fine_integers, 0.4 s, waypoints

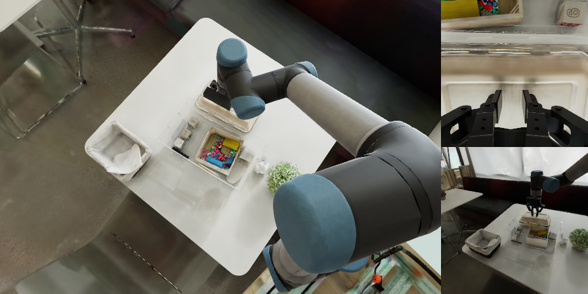R 550 -70 103, 0 1 -100, 94 34 1, 24. Camera 274 197 945, 19 -16 -97, -64 -77 0
55002,-6973,10338,-18017,-25731,-103,2429

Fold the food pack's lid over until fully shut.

54866,-6732,9378,-18029,-25745,36,2460
